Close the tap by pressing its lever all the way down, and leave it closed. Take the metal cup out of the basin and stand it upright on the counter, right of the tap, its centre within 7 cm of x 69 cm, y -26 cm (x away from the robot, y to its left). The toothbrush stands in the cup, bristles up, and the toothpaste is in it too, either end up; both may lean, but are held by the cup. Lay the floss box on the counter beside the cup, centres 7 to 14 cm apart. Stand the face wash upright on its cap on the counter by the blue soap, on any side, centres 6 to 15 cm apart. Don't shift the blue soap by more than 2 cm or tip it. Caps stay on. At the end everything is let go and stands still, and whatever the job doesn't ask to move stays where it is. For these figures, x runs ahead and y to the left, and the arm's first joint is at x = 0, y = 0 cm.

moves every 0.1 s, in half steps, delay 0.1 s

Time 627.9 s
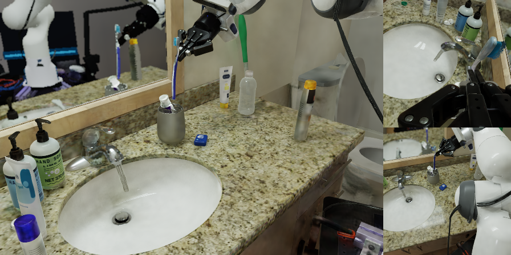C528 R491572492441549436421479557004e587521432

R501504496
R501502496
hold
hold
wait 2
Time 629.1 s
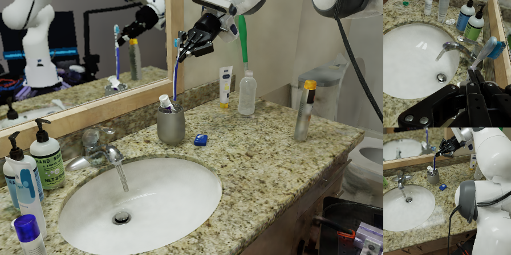C528 R492573491441549436420480557004e587520431

R500566503
R499580504
R497590508
R496600509
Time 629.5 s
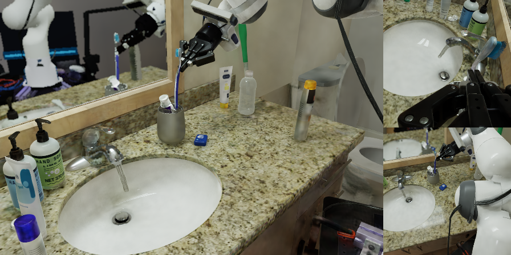C528 R493579490441549435420480557004e587520431

R493608510
R492598511
R490586513
R490558513
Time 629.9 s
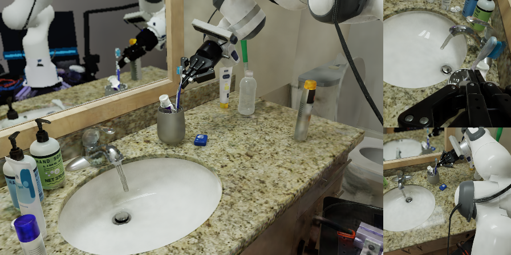C528 R493594490441548435421480558004e586523433

R490534513
R490520513504500501527
R490512513504500501527
R490512513504500501526
